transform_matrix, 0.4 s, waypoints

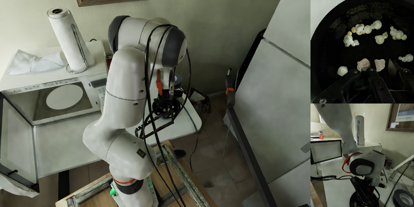R 303 -379 31, -15 4 -99, 28 96 -1, 27. Camera -275 27 862, 58 -34 -74, -51 -86 0
matrix: -0.949 0.276 -0.153 0.303 0.274 0.961 0.036 -0.379 0.157 -0.007 -0.988 0.031; gripper: 0.027

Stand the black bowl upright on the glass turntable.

matrix: -0.945 0.285 -0.158 0.301 0.282 0.959 0.044 -0.374 0.164 -0.003 -0.987 0.035
